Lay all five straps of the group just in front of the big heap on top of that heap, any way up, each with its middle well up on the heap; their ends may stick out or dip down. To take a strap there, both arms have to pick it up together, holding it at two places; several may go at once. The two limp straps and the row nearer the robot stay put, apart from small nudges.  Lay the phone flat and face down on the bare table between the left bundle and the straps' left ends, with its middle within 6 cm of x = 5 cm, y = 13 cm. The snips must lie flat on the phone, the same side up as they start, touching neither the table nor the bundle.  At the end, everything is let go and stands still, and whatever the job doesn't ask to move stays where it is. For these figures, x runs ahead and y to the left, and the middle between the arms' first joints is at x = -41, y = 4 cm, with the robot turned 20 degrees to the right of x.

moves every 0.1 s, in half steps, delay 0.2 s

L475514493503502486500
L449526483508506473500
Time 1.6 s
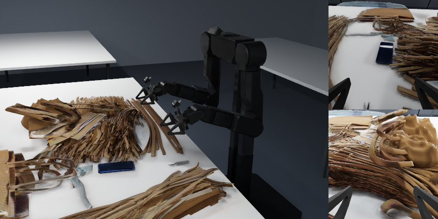C520 R462668749413539470467499594099e569677798 L500667642413537468465498594099e612677670

L449508483504506484500
L450508479504504482500
L451534484509506469500
L452518485504506482500
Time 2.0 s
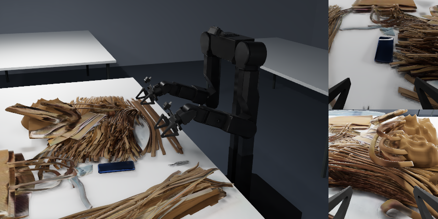C520 R462668749413539470467499594099e569677798 L493671640418551472468499595099e603677666

L450510479504504482500
L451534482509506469500
L452520485505504481500
L450510479502504482500
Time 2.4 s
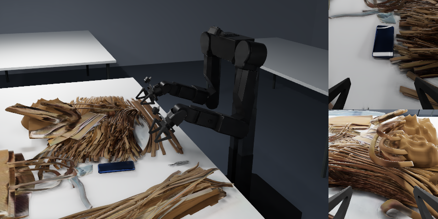C520 R462668749413539470467499594099e569677798 L485677638429567479471500596099e592674660

L451532482507506469500
L458524482506504479500
L453516478504504482500
L456538481508506473500
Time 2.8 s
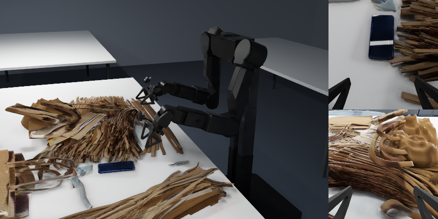C520 R462668749413539470467499594099e569677798 L475681635440579484475501597099e578669655

L464530482506502479500
L470520483504500489500
L478536490503502491500
L481548493504500489500
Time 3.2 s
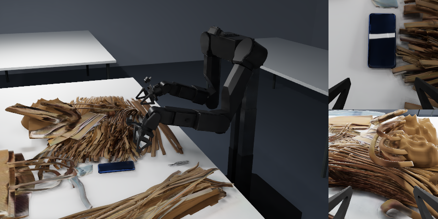C520 R462668749413539470467499594099e569677798 L467685632450586488478501598099e567662650

L487520495503500492500
L489512496
L486512497
L492518499
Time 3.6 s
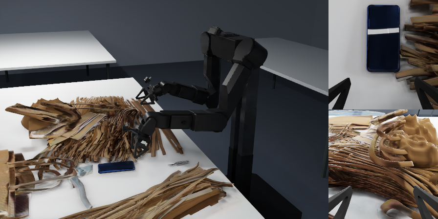C520 R462668749413539470467499594099e569677798 L465692631455589490479501598099e564660649

L491514501
L489510500
L489508502
L489508502
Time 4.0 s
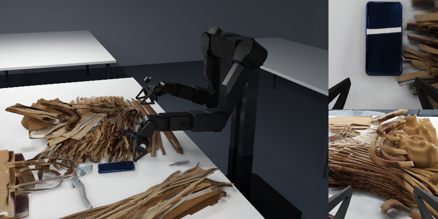C520 R462668749413539470467499594099e569677798 L464696630456589490479500598099e563659649

L490508503
L490502505
L492496505
L492492505
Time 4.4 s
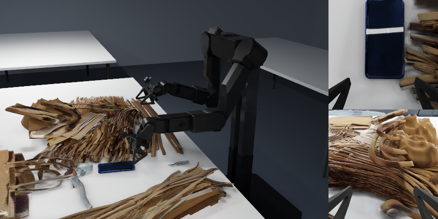C520 R462668749413539470467499594099e569677798 L463699630456589490478500598099e562659649

L492492504
L492492504
L492492504
L492492504
L495494502
hold
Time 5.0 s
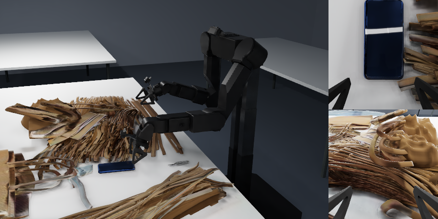C520 R462668749413539470467499594099e569677798 L463698630456589490479500598099e562659649

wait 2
L494516500
L488530498
L491538501
L497528501
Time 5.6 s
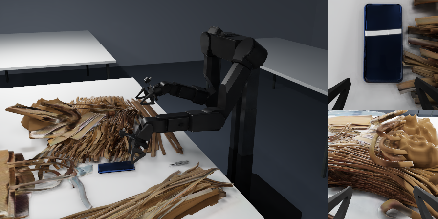C520 R462668749413539470467499594099e569677798 L461699630454588490479501598099e561658649

L499522502
L496518499
L497518501
L497518501
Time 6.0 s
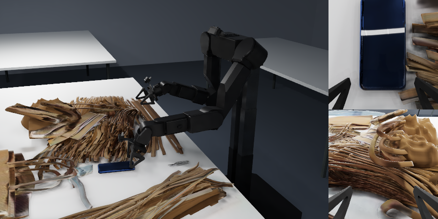C520 R462668749413539470467499594099e569677798 L460704630455589490479500598099e559657649

L499516502
L500514500
L498514499
L498512499
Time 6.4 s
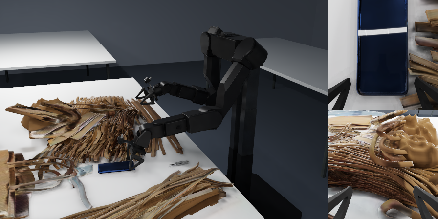C520 R462668749413539470467499594099e569677798 L459707630455589490479500598099e558656649

L499506502
hold
hold
hold
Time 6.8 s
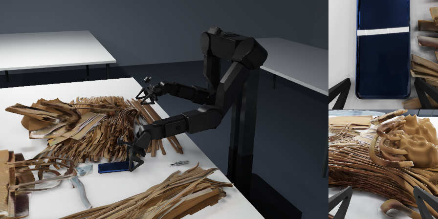C520 R462668749413539470467499594099e569677798 L459708630455589490479500598099e557656649

hold
L500500500500500500460
L500502500500500500460
L500500500500500500460
L500502500500500500460
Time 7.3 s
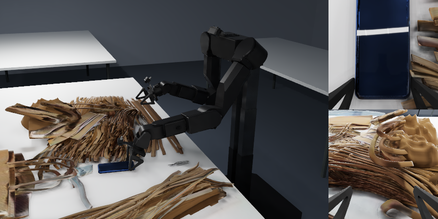C520 R462668749413539470467499594099e569677798 L459708630455589490479500598083e557656649

L500500500500500500460
L502500501500500500460
L509496482500496500490
L518492462500492500490
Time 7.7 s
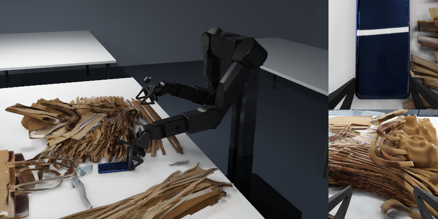C520 R462668749413539470467499594099e569677798 L459708630455589490479500598082e557656649

R509496476491494490500 L528472453500486500490
R519492454480488480500 L532448443499482502490
R521480442475486480500 L530430458505486510490
R517468436472486483500 L522420480512488515490
R517470438473486481500 L522426504520490520490
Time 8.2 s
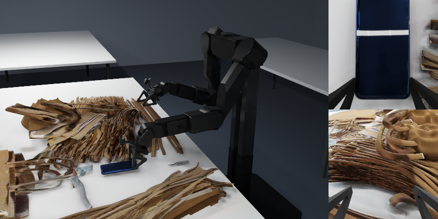C520 R466671744420547462463511592099e568677797 L464703625459590488472500596082e560657648

R518476439475486480500 L523440517527492525490
R518474439475488482500 L528448521529494526490
R518474439473486481500 L529458530531494524490
R520476435473486480500e473500480 L528456534531494524490
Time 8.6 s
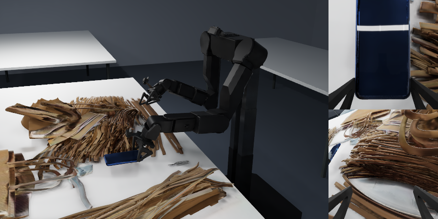C520 R470668733433551446457534584099e566678790 L469693627450587500467481592082e567662650

R516478440476488478500e469498484 L526452533533494525490
R522480436477482481500 L528452527531494524490
R518484440477484481500 L529454526530492524490
R518490434475486476500 L528456527531490524490e540522525
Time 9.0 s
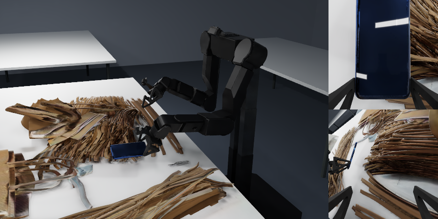C520 R475664721448549430457556571099e562678785 L474687636439577520469454583082e575668657

R515492431475486476500e473496480 L531460531532492523490e542520524
R512492432475486476500e467496492 L535468526527492519490
R513500435480482478500 L531464526531490520490
R508504439480484478500 L529462532533490521490e539518532
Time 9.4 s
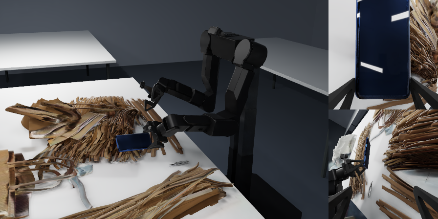C520 R480662708464542416463576554099e559678779 L479681643428561533473432568082e581673663

R509504431477486476500e472494479 L529464530530490522490e547516524
R507502424475486476500e470494478 L537472527525492518490
R508512426482482479500 L535472526530490517490
R501512428479484475500 L531468531533488521490e543512539
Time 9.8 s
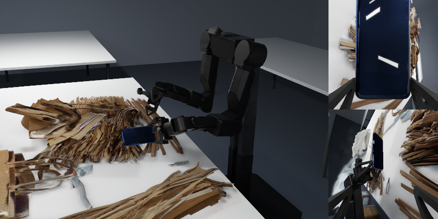C520 R483661695480530407471589535099e555677775 L484676650419542541480414547082e588676671

R505508419476484472500e467490469 L531466531533488521490e548510531
R502510426479486475500e461488479 L537478527523494513490
R503518441489486483500 L529476519520492514490
R499518457489490483500 L519472518520492516490
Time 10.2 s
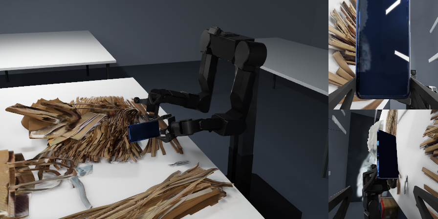C520 R484662681494515401485597516099e550676770 L490672657412522542487404524082e595678679

R500508470493494491500e473492505 L514478507511496510490e530502494
R500500470492496493500e469492510 L515482501508496507490e536502477
R505506476497492497500 L521490506503500503490
R496512482498496493500 L517486506506496507490
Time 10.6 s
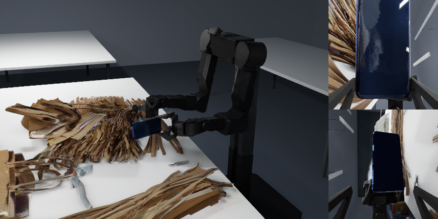C520 R485663673501507400494600507099e546675767 L492669660409510540494401509082e599679685

R499506480496496492500 L512482507507496509490
R499500478494496493500e469490510 L511480506507498509490e526500488
R501496475493496495500e464488510 L513484500508496507490e532500476
R502510484502492501500 L517490506501502503490
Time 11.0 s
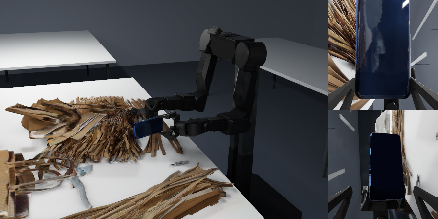C520 R485665670503503400499600503099e543674768 L493668662408505539496400504082e603679685

R495512492500496496500 L516488504504500506490
R493506495 L509482503502500507490
R495500496e485494505 L507486498e512500490
R494494498e485494507 L507488498e512500490
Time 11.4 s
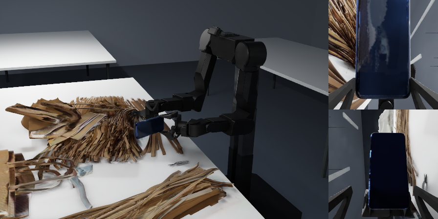C520 R486665666507501400501600501099e539672768 L495668663408502538498400500082e606679683

R496500500 L508490501
R493500502 L508490495
R496502500 L507490494
R496502500 L503494497
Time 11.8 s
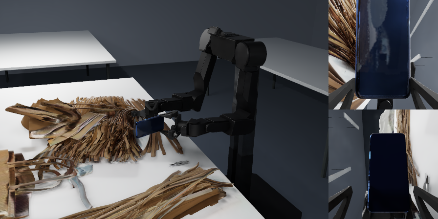C520 R486665666507500400501600500099e538672769 L495667663408501538499400499082e607679683

hold
hold
hold
hold
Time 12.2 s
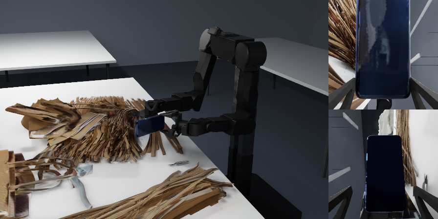C520 R485665666507501400501600501099e537672769 L495666663408500538500400500082e607679682

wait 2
R501502481
R502506467
R504506459
R511502457498498499500e480488484
R514500462e477488492
R512504479
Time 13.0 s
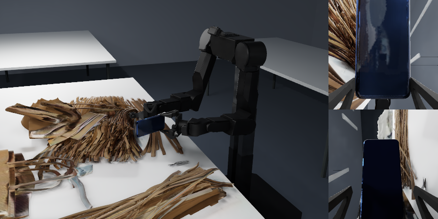C520 R484666662505501400501600501099e535671767 L496666663408500538500400500082e607679682

R501508492
R500506489
R502500484e480490501
R503496480e477488500
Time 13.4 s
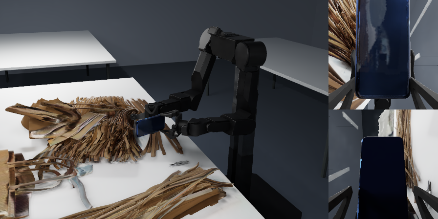C520 R486667657507500400500600500099e532669765 L496666663408500538500400500082e607679682

R506502485
R501506492
R504506495
R504500495e492496504
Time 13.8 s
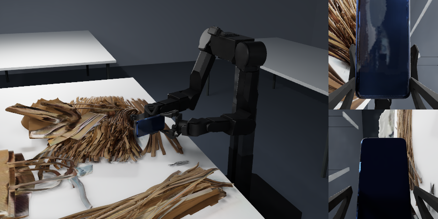C520 R486666655507500400500600500099e529668765 L496666663408500538500400500082e607679682

R504498495e492496504
hold
R499502502499500502460
R500500500500500500460
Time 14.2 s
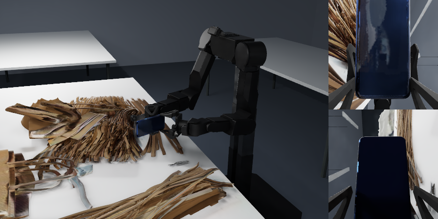C520 R486666654507500400500600500099e528667765 L496666663408500538500400500082e607679682

R500502500501500498460
R500500500498500499460
R500500500498500499460
R500502500500500500460
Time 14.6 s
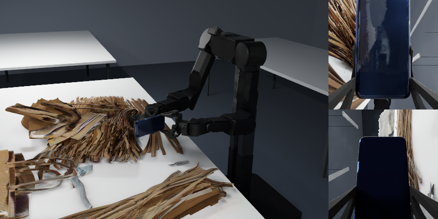C520 R486666654507500400500600500082e528667765 L496666663408500538500400500082e607679682

hold
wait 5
L500500500500500500519
L500500500500500500519
L500500500501500498517
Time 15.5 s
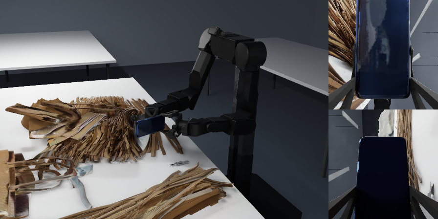C520 R486667654507500400500600500082e528667765 L496666663408500538499400500082e608679682

R503490499
R503486497
R503486497
R503488497
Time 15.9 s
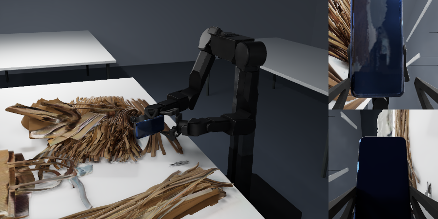C520 R486668654507501400501600501082e528667766 L496666663408500538500400500099e608679682

R503492497 L528502489498500499500
R501496498 L555502478
L567506467497498497500
R500504511508496512490 L550516469483498487496e554492463
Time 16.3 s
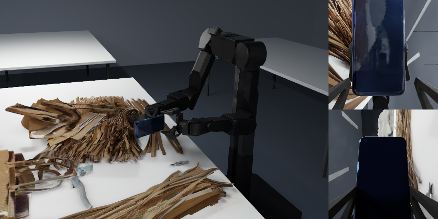C520 R486667654507501400500600501082e528667766 L498665662408500539500400500099e609679681

R500508523517492523490e464484540 L527514478472502483500e537490446
R496506533521492531490e453480551 L517514483465506481493
R491504537522492534490 L513516488468506482495
R498502529520490533490 L512516492469508480493
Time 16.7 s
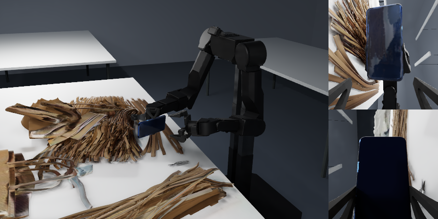C520 R487669657510509401490599508082e525666769 L507668656408514538491401514094e618677674

R504500525521488531490 L511518487467506479500
R500502530521490531490 L509512486466506481494
R495502532518490532490 L509514488466506481500
R496504533519490530490 L507512488466508481493
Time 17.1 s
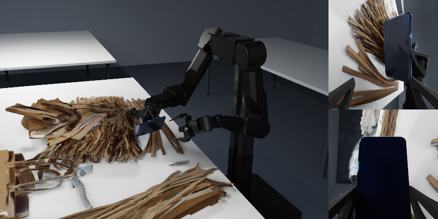C520 R486671663512527404468592522082e518662777 L509673652414536535477410537085e621675664

R495504530521490531490 L505510487466508481495
R498502529521490531490 L504508484466506483493
R496502528521490531490 L504508489468506484500
R497504531521490531490 L504510489468508482493
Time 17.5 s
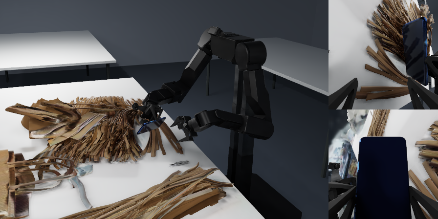C520 R486674670512543411447579531082e513658783 L512677649422557526466426558076e621671653

R496504533521492529490e483484522 L505510487466508481500
R496504533519490528490e486484520 L504510484466506481493
R498502527517490530490 L505512487468506482500
R495506530521490531490 L505516487468506482494
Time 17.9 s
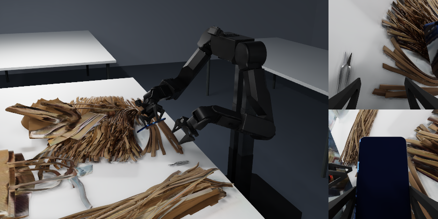C520 R486676676507559420430560538082e509654788 L514680645432573513459448575066e620667644

R495504532521492529490 L508520484467508479500
R493504531521492531490 L508528484467508479494
R497504531519490530490 L508534477467506479500
R497504531519490528490 L510546480473504480495
